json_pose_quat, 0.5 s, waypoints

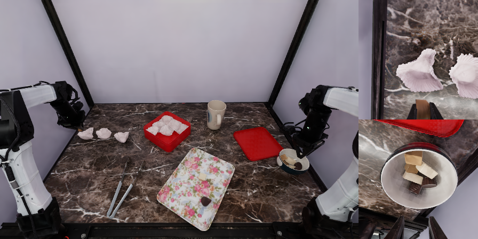R 246 -471 115, -17 -5 -98, 43 -90 -3, 31. L 428 484 91, 25 4 -97, 14 -99 0, 16. Camera -171 -3 652, 76 1 -65, 0 -100 -1
{"right": {"position": [0.246, -0.471, 0.115], "rotation": [0.007, 0.971, 0.223, -0.091], "gripper": 0.031}, "left": {"position": [0.428, 0.484, 0.091], "rotation": [0.010, -0.990, -0.070, -0.125], "gripper": 0.016}}

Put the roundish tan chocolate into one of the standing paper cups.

{"left": {"position": [0.456, 0.488, 0.040], "rotation": [0.007, -0.990, -0.067, -0.126], "gripper": 0.000}}
